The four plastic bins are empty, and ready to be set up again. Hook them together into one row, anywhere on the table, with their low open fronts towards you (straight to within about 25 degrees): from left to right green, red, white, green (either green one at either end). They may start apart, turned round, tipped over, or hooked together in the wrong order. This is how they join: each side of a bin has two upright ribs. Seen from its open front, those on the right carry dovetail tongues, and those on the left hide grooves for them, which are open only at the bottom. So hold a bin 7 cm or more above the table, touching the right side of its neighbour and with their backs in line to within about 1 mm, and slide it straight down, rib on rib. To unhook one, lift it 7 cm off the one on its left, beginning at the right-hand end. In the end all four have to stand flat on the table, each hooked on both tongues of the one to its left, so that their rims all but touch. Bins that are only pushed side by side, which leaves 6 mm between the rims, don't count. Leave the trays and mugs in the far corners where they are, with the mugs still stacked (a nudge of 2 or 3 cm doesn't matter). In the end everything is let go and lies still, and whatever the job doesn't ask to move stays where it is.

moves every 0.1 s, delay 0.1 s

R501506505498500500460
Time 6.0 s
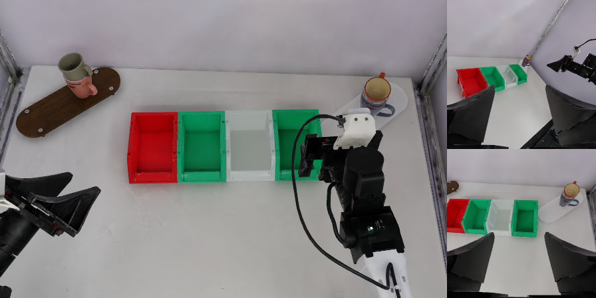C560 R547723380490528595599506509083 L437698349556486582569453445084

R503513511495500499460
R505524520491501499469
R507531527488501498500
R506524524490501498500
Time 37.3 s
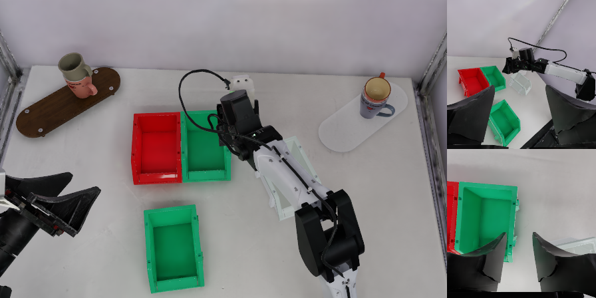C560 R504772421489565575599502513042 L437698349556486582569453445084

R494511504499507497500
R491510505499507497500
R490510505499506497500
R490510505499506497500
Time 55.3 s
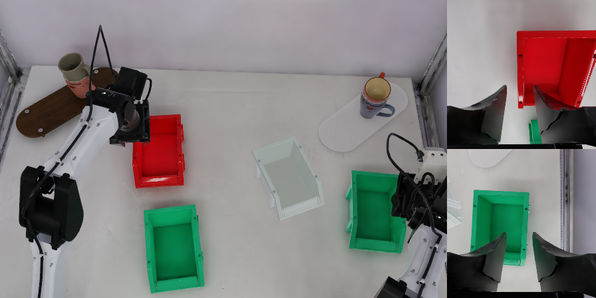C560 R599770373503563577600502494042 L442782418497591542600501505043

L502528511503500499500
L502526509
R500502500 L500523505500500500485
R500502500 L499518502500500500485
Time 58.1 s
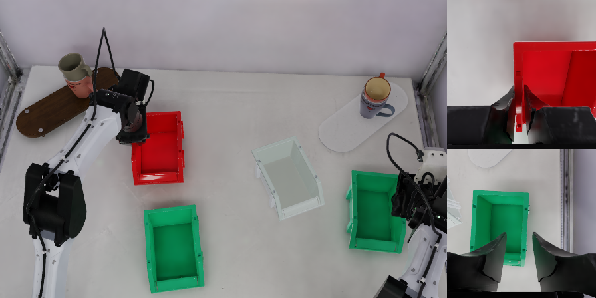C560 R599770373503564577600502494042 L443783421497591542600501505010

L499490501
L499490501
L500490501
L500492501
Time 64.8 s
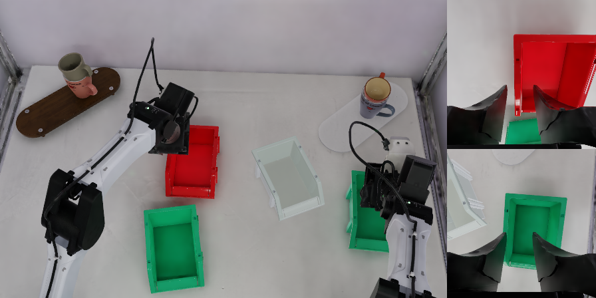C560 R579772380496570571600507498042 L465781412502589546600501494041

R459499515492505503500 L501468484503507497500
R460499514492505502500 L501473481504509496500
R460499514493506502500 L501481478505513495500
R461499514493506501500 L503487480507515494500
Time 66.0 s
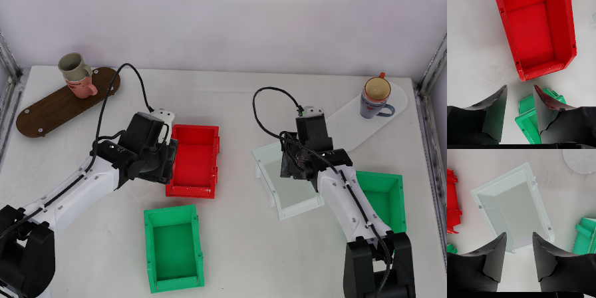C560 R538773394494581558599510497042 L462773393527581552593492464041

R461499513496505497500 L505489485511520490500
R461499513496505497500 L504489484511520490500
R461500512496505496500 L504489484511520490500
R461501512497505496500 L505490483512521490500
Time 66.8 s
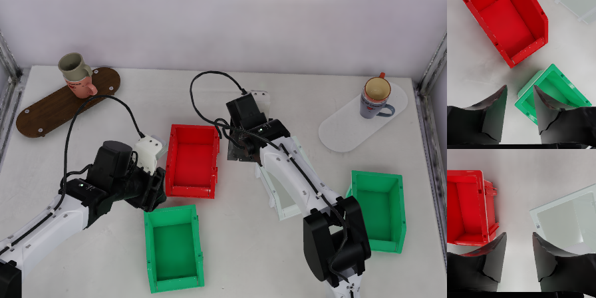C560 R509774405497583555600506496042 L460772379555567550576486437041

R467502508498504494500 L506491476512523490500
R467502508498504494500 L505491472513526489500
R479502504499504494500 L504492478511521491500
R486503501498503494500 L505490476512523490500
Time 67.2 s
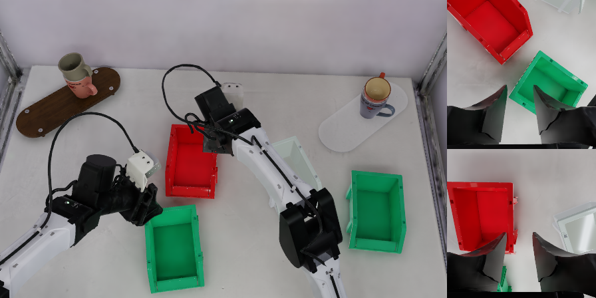C560 R496774411499583556600505495042 L459772372567559545563486424041

R494503497498503494500 L506490474513525489500
R499500499499503495500 L503494467513527489500
R501500498499503496500 L503493466512527489500
R504501495499503496500 L505491472511524490500
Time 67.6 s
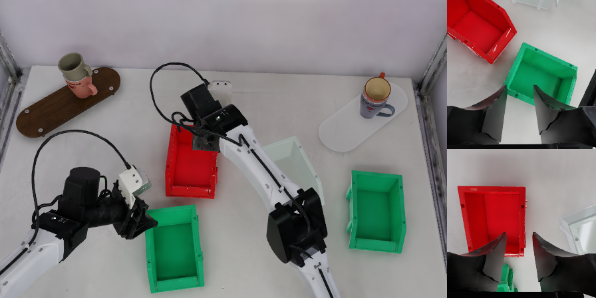C560 R492774412501584555600502495042 L458771363580548536546489412041

R503500497499502497500 L506492476510522491500
R503501498500502497500 L505495478508519492500
R502500498500502497500 L504496479507517492500
R502500498500502497500 L503496481506515493500
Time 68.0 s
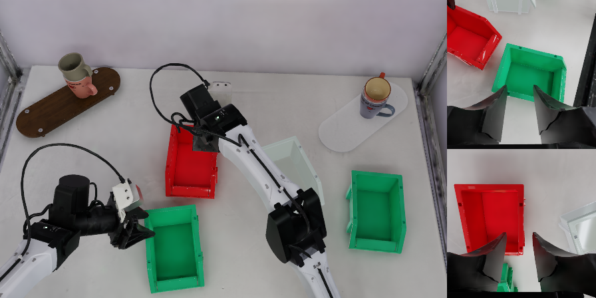C560 R492774411503584554600501494042 L458770358587541528534493406041

L503496484505514494500
L503496485505513494500
L502498484504513494500
L501500482503512495500
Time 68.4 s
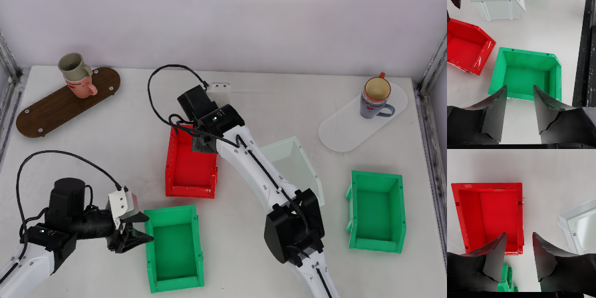C560 R493774411505584554600499493042 L458768356590536523525497403041

L502499485501510495500
L502500487500508496500
L502501489498507497500
L501502490498505497500
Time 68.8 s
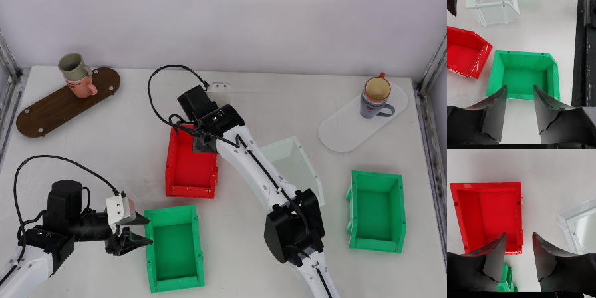C560 R493774410506584554600498492042 L458768354592534519520500402041

L501502491498505498500
L501502492498505498500
L501501493498504498500
L501501495498503498500
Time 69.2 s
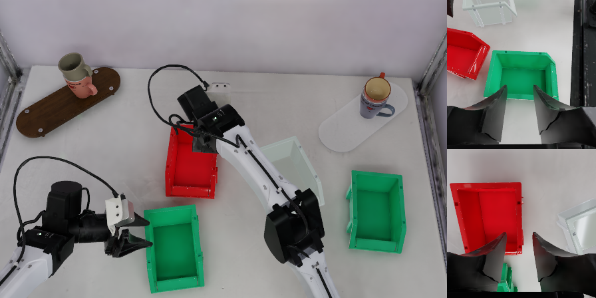C560 R493774410506584554600498492042 L458768352593533517518500402041

L501501497
L501502498
L500503499
L500503500
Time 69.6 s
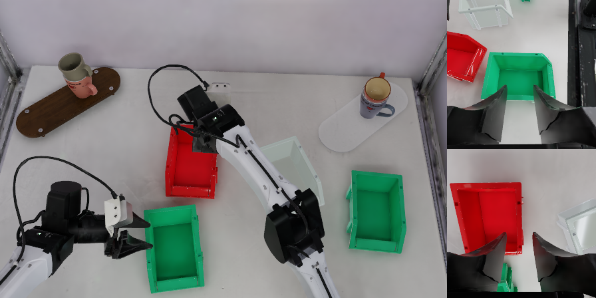C560 R493774410506584554600498492042 L458768351594531514515499401041

hold
hold
hold
hold
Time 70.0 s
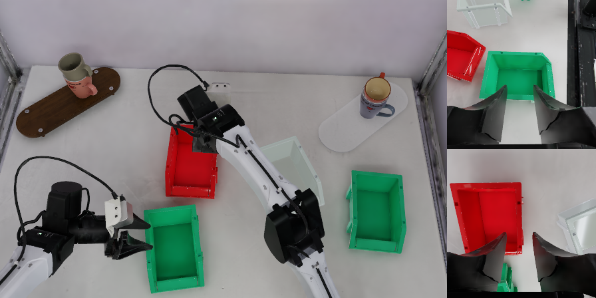C560 R493774410506584554600498492042 L458768351594531514515498401041

R499506503
R498512504501499501500
R498522507
R498530507
R499527506501499501500
R498522508
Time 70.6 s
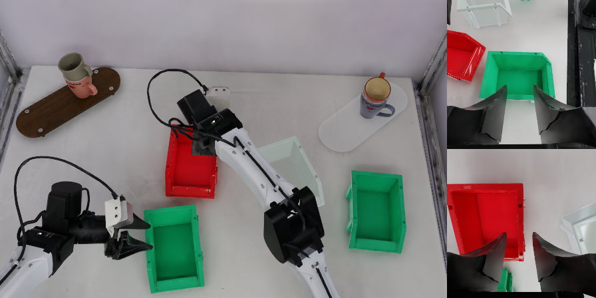C560 R492780412505584554600499492042 L458768351594531514515498401041

R499520507
R500516507
R502516505
R503518503
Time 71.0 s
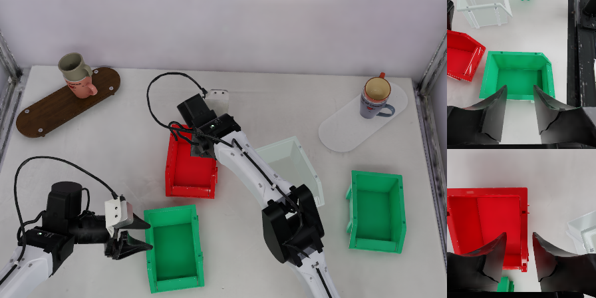C560 R491784414504582556600500492042 L458768351594531514515498401041

R504517501
R504517501
R504518501
R504518501
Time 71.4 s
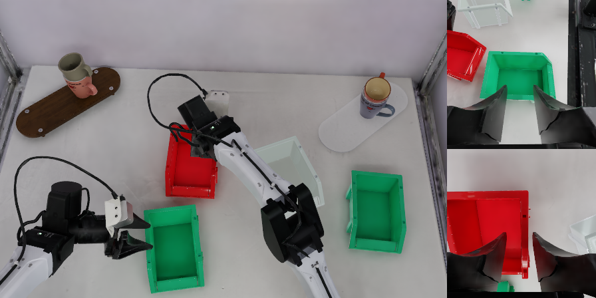C560 R491786415504582557600501492042 L458768351594532514516498401041

R504516500498499499486
R504514498498499499486
R504511498498499499489
R504510498
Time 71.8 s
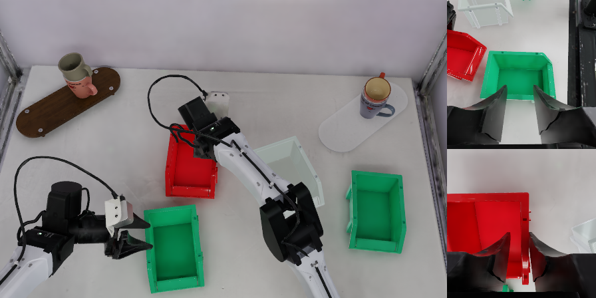C560 R491788415504582557600501492029 L458768351594532514516498401041

R504508498
R504508498
R504507498498499499472
R503504498498499500472
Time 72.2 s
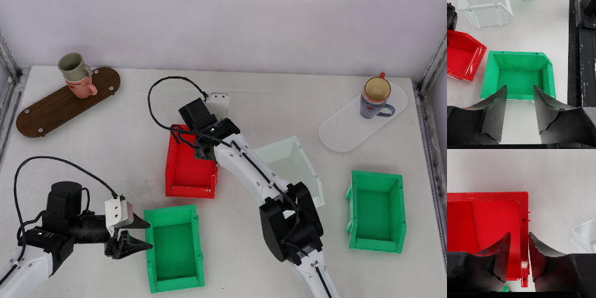C560 R492790415505583556600500492018 L458768351594532514516498401041

R501501499499499500482
R500501499499499500491
R500501499499499500490
R500500499499500501490
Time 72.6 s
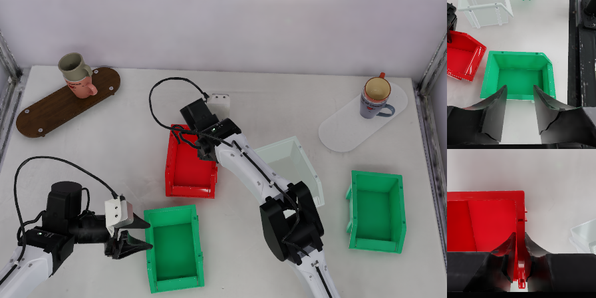C560 R492790415504583556600499493010 L458768351594532514516498401041

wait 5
R500494498
R500488498
R502472496500500500490
R503457493
R507440488501498500490
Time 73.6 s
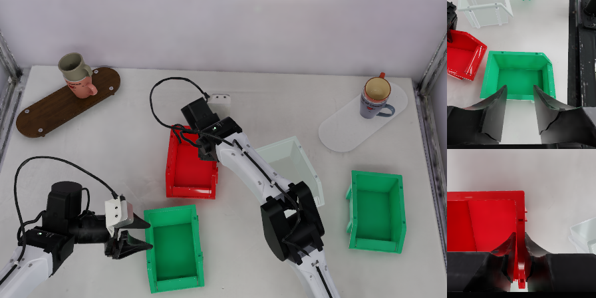C560 R493789413504585553600499494010 L458768351594532514516498401041

R510427484503497500490
R517423472504496500490
R514429477506497501490
R517426472508496502490
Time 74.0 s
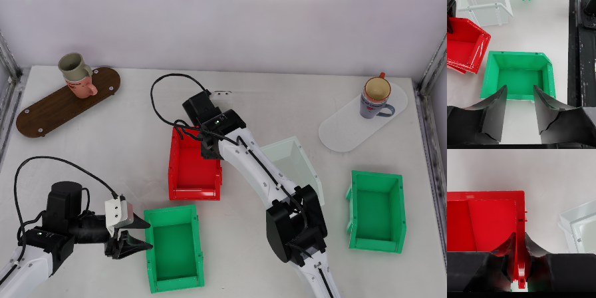C560 R495780408504587550600497496010 L458768351594532514516498401041

R517439469507495502490
R520455462504495501490
R519462462505494501490
R516465463506494502490
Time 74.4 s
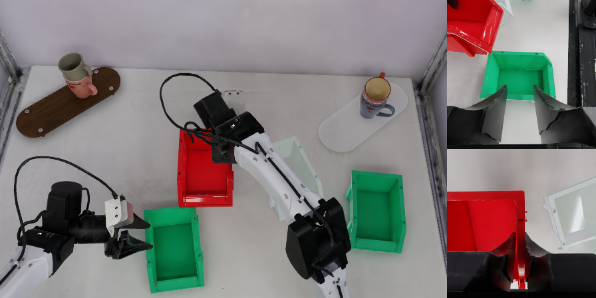C560 R502767397503587550600498499010 L458768351594532514516498401041

R514468464508494502490
R511470466509494503490
R510477466509495503490
R507484465509494504490
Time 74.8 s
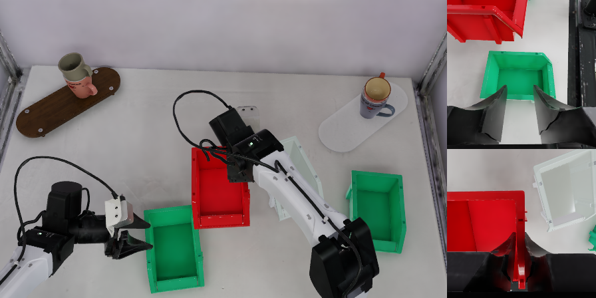C560 R509764384502587549600497503010 L458768351594532514516498401041

R506490467508494503490
R504495473508495503490
R501496481509496504490
R499498487509496504490
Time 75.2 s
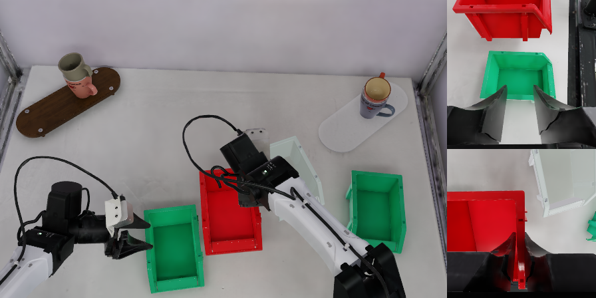C560 R514766371500587549600496507010 L458768351594532514516498401041

R497497491508497504490
R495494495508497504490
R493489501509497504490
R493489501508498503490
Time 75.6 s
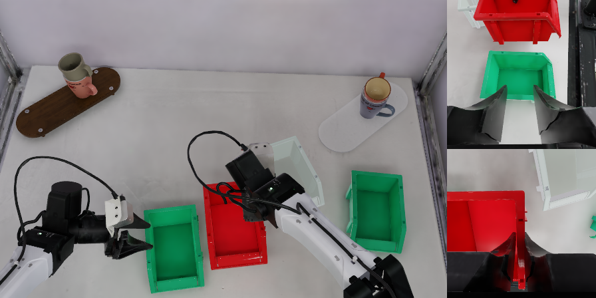C560 R516770365499587549600497508010 L458768351594532514516498401041

R494489502508498503490
R495491500508498503490
R496493499507498503490
R496492499507498503490
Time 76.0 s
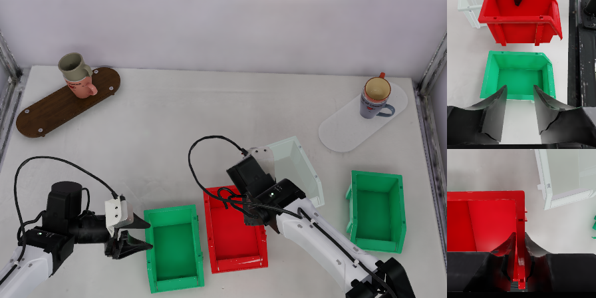C560 R516771364498587549600497509010 L458768351594532514516498401041

R494491501508498503490
R493489503508498503490
R493487504507498503490
R493485506507499503490
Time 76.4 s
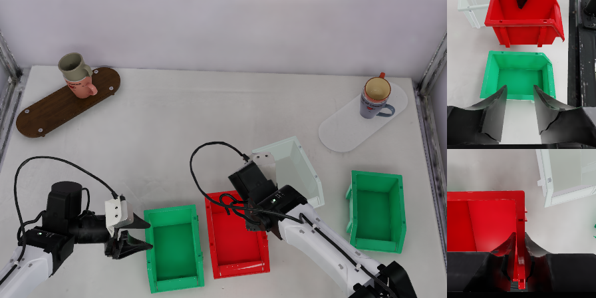C560 R516773362498587550600497510010 L458768351594532514516498401041

R493485506507499503490
R493485506507499503490
R493485506507499503490
R494486506507499502490
R496489505505499501490
R499494504504500500490
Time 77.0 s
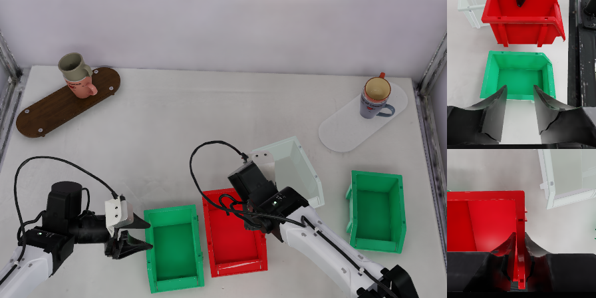C560 R515771363494585553599500511010 L458768351594532514516498401041

R501497504
R501498503
R501499502
hold
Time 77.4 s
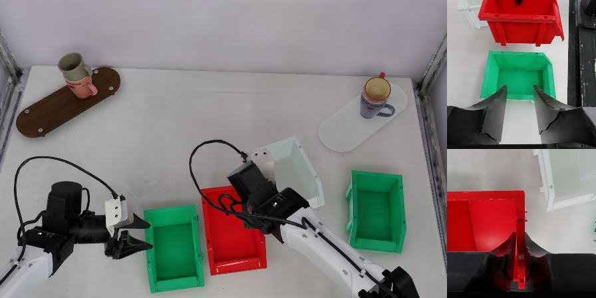C560 R514770364495583555599499511010 L458768351594532514516498401041

hold
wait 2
R496501501
R493503501
R491504501
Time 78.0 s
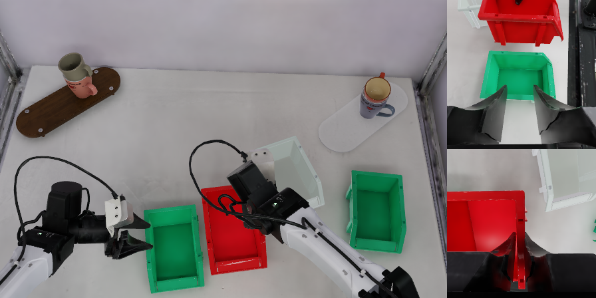C560 R514769364495583556599499511010 L458768351594532514516498401041

R492504502
R494505503499501499490
R496506503
R496506503
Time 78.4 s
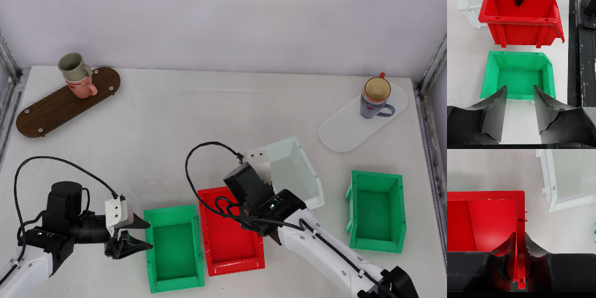C560 R513769364494583556599498512010 L458768351594532514516498401041

R496505502
R495505502
R494504502
R493504501
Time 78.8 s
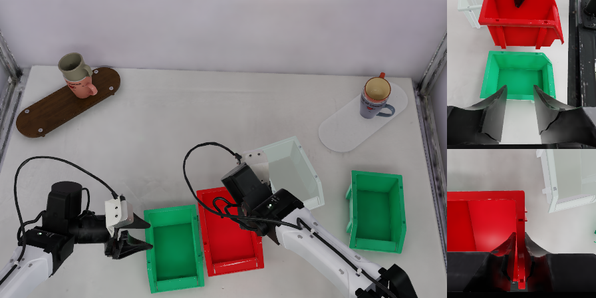C560 R512770364495583556599497513010 L458768351594532514516498401041

R492504501
R494504501
R496505501
R498505502
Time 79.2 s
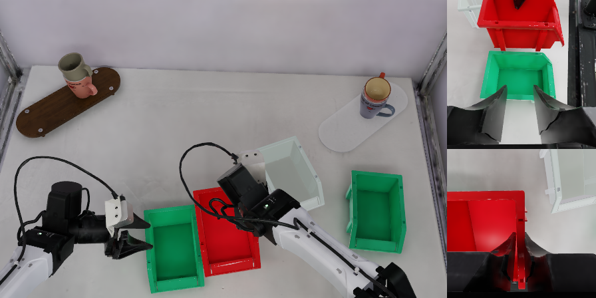C560 R510770364495582556599498513010 L458768351594532514516498401041

R499505502
R498505502
R499505501
R499504501
R500503500
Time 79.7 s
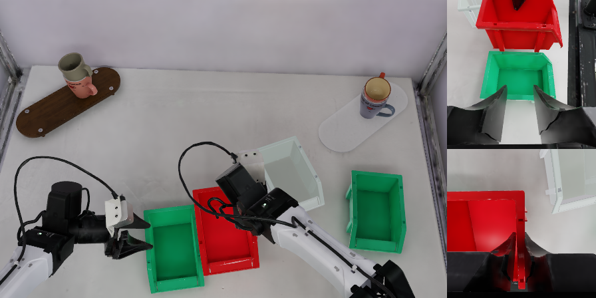C560 R510771364495583556599498512010 L458768351594532514516498401041

hold
hold
hold
hold
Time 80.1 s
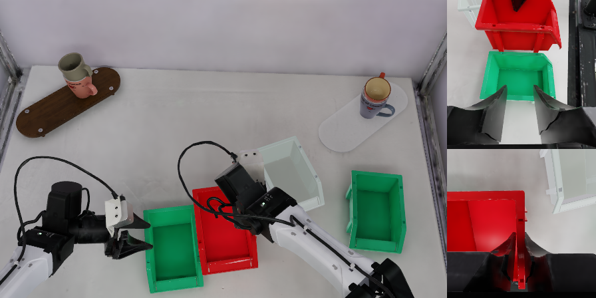C560 R510771364496583555599498511010 L458768351594532514516498401041

R501501498
R501501498
R501501498
R501502497
R501502498
R501502498
R501502498
R501502498
R501502498
R501502498
R501502498
R501502498
R501502498
R501502498
R501501498
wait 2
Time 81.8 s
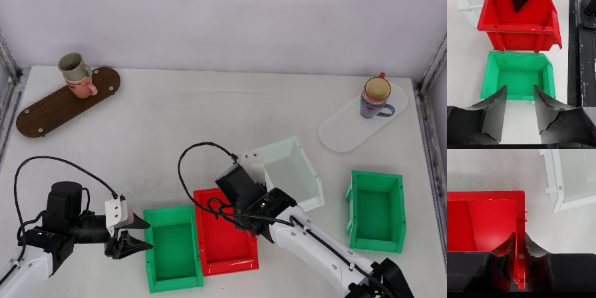C560 R510772364496584555599498511010 L458768351594532514516498401041

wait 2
R499499500
hold
R498498501
R498498501
R499498501
R499498501
R499498502
R499498502
R499498502
R499498502
R499498502
R499499501
R499499501
R499498501
R499498501
R499498501
R499499501
R500499502
R501499503
R500499503
R500499503
R500500503
R501501503
